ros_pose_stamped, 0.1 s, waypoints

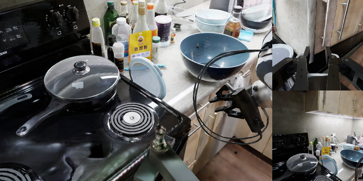R 445 -79 43, 71 15 -68, -67 -12 -73, 34. Camera 82 571 667, 61 -48 -63, -62 -79 0
pose: {position: {x: 0.4453, y: -0.0790, z: 0.0430}, orientation: {x: -0.708, y: 0.584, z: -0.247, w: 0.312}}
gripper: {position: 0.0345}

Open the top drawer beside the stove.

pose: {position: {x: 0.4585, y: -0.0884, z: 0.0132}, orientation: {x: -0.694, y: 0.586, z: -0.273, w: 0.318}}
gripper: {position: 0.0350}
